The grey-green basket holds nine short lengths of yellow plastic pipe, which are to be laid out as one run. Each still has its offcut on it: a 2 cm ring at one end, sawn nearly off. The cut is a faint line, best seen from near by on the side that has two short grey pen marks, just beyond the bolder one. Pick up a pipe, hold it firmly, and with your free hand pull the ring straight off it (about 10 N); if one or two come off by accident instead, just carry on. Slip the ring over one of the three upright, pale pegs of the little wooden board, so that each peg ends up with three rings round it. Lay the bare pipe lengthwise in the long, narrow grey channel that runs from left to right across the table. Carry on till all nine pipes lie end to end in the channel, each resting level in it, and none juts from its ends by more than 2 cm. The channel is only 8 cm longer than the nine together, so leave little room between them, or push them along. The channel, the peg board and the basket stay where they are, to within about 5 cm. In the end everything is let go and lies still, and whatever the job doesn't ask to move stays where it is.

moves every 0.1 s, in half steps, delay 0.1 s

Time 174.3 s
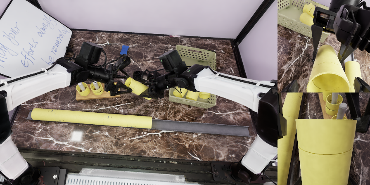C563 R506657333426567506509501600051 L494645335588548498512473405052

L498498502500500500460
L498498502500500500460
L498498502500500500460
L498498502500500500460
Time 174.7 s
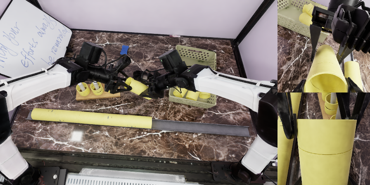C563 R506657333426567506509501600051 L494645335588548498512473405051

R502500498 L494494502
R502502496 L488490503
R508504495 L476482504
R512508495 L468472502
R516514495 L454462503
R522518494 L440450504
R527524492 L430442509
